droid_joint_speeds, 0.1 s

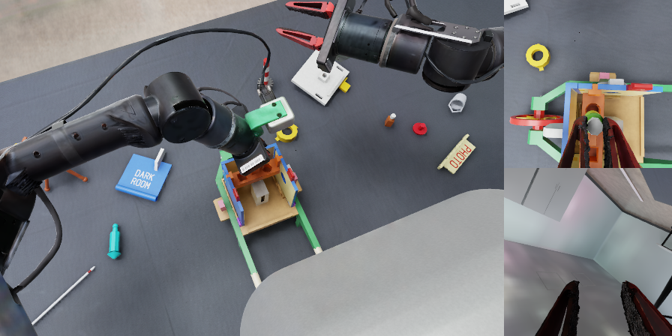R joints 41 123 -49 -76 -37 -133, 524 -138 395, 77 62 -16, -61 62 -50, 28. L joints -40 163 -77 -1 59 7, 422 -51 222, -1 -51 -86, -100 3 0, 11. Camera 169 79 783, 37 -16 -91, -40 -92 0

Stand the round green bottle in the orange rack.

[0.00, 0.00, 0.00, 0.00, 0.00, 0.00, 0.70, 0.14, 0.05, -0.07, 0.09, -0.03, 0.02, 1.00]
